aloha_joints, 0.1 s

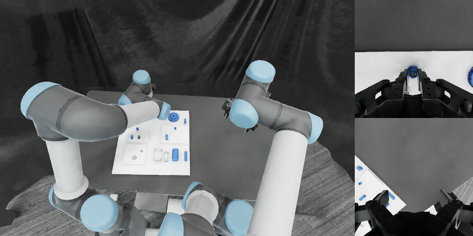R joints -204 -117 116 -90 -89 17, 332 -250 311, 1 1 -100, -66 -75 -1, 85. L joints -204 -67 112 -136 -90 -25, 553 155 39, 0 0 -100, 2 -100 0, 16. Camera -114 -31 1032, 54 2 -84, 4 -100 0
[-3.555, -1.164, 1.955, -2.367, -1.573, -0.431, 0.18, -3.566, -2.037, 2.028, -1.567, -1.560, 0.300, 1.00]

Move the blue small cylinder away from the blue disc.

[-3.562, -1.192, 1.941, -2.324, -1.573, -0.438, 0.34, -3.566, -2.037, 2.028, -1.567, -1.560, 0.300, 1.00]
